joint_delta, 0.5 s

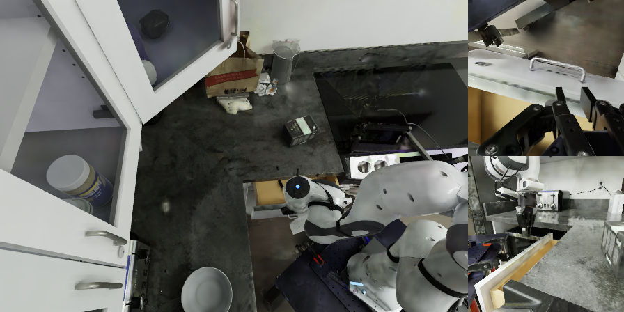R joints 25 0 -15 -160 -25 151 56, 330 32 1, -11 -22 -97, 41 88 -25, 24. Camera 291 417 1031, 35 -30 -89, -64 -77 0

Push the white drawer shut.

R552691520526373576757499
